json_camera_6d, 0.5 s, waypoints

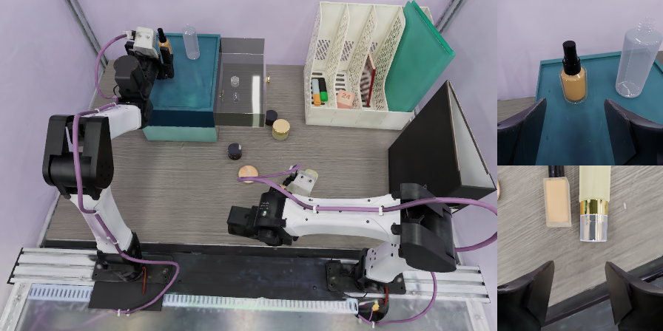R 89 132 782, 28 -17 94, 88 44 -18, 58. L -261 -329 877, 14 -89 43, 99 16 0, 61. Camera 834, 1 -48 -88
{"right": {"position": [0.089, 0.132, 0.782], "rotation": [0.382, -0.882, -0.276, 0.881, 0.437, -0.181], "gripper": 0.058}, "left": {"position": [-0.261, -0.329, 0.877], "rotation": [0.072, -0.427, -0.901, 0.987, 0.158, 0.004], "gripper": 0.061}}

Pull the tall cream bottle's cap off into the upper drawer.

{"right": {"position": [0.111, 0.135, 0.792], "rotation": [0.359, -0.878, -0.318, 0.881, 0.431, -0.197], "gripper": 0.059}, "left": {"position": [-0.260, -0.328, 0.881], "rotation": [0.071, -0.440, -0.895, 0.987, 0.158, 0.001], "gripper": 0.062}}
